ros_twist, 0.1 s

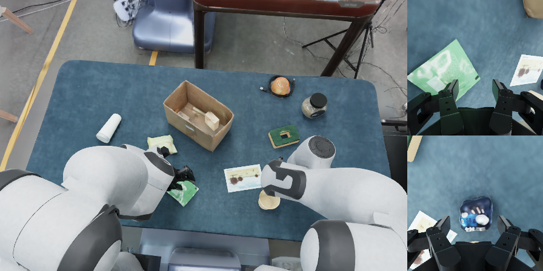R 368 -295 67, 0 1 -100, -64 -77 -1, 70. L 321 69 54, 3 -53 -85, 42 -76 49, 50. Camera 66 -10 1087, 40 3 -92, 10 -100 1

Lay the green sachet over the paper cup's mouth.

right_twist: {linear: {x: 0.016, y: -0.068, z: 0.125}, angular: {x: 0.00, y: 0.00, z: 0.00}}
right_gripper: {position: 0.070}
left_twist: {linear: {x: -0.008, y: 0.003, z: -0.039}, angular: {x: 0.00, y: 0.00, z: 0.00}}
left_gripper: {position: 0.050}
